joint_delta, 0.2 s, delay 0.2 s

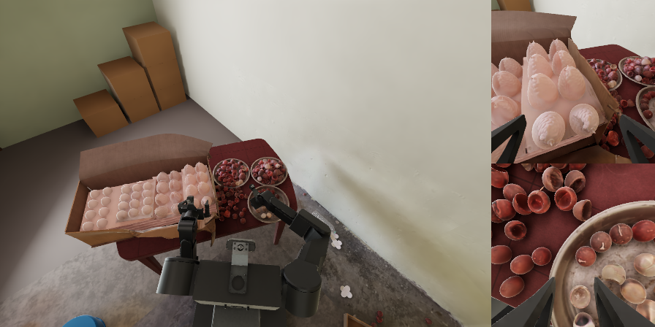R joints -51 25 68 -86 -60 -13 66, 493 -47 71, 25 32 -91, 66 -75 -9, 41. L joints 7 -8 7 142 9 3 -80, 364 247 284, 93 2 -36, 3 -100 1, 99. Camera -110 -20 1204, 63 4 -78, 7 -100 1

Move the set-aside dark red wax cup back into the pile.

R513444516461530467500501
